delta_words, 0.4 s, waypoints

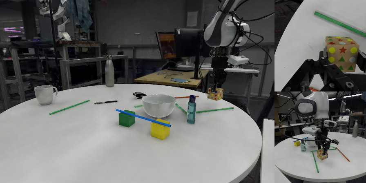R 404 212 845, 0 100 0, -79 0 -61, 54. Camera 303, 0 25 97, 100 0 0

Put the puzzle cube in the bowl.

R left 130 up 49 near 46 tipaway 0 close 40
